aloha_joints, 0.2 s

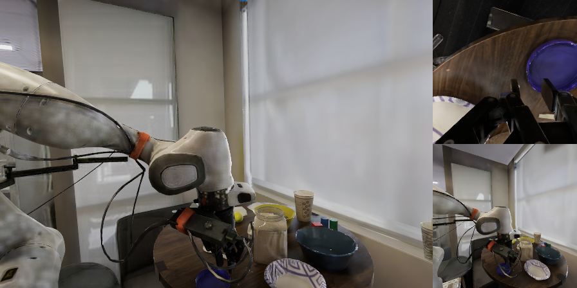R joints 2 -29 -19 -147 -5 127 -38, 406 -114 83, 15 7 -99, -44 90 0, 32. Camera 167 -556 418, 45 89 -6, 89 -45 -3
[0.031, -0.506, -0.333, -2.569, -0.084, 2.213, -0.666, 0.36]

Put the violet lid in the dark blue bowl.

[0.039, -0.516, -0.329, -2.573, -0.080, 2.213, -0.674, 0.36]
